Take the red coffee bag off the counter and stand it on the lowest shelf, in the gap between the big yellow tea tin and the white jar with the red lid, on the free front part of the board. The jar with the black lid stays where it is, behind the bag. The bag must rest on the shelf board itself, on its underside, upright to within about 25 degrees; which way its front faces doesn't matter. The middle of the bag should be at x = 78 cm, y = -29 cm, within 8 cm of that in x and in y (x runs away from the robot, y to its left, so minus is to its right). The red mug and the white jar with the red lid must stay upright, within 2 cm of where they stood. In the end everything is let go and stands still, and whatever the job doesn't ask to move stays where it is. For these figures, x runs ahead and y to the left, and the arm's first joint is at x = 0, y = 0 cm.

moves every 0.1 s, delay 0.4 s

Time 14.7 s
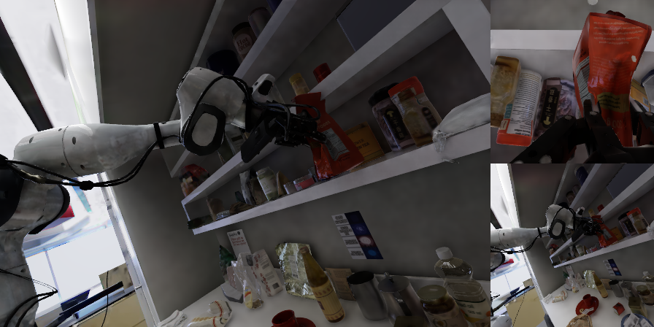C493 R558488396570565529457506590028e396454372

R536502507495502500490
R531503505496502500490
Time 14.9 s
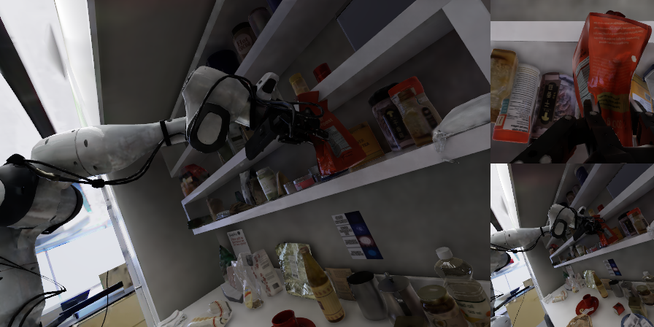C493 R561487398570565529457507590028e399456378

R527504504496502500490
R523505502497502500490
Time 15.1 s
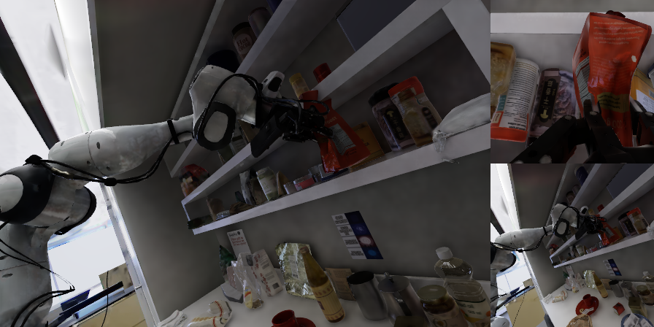C493 R565487400570565528457507590028e403458383

R519506501497502500490
R515506499
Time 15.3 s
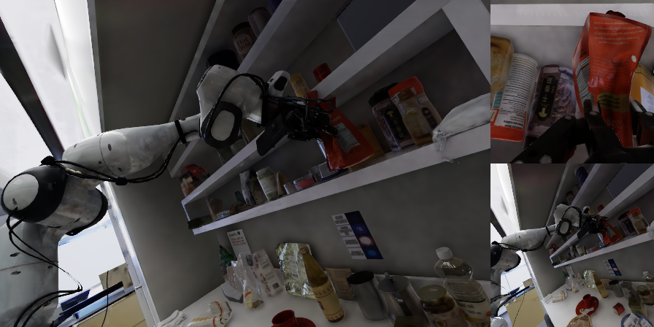C493 R568487401570566528457508590028e405459386

R512506498
R510504497
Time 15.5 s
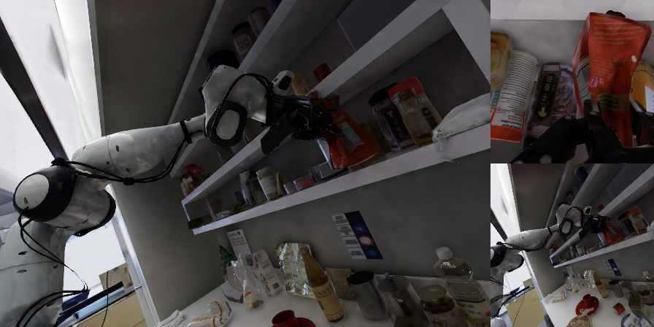C493 R571488402570566527458509590028e408461389

R509502496
R509501496
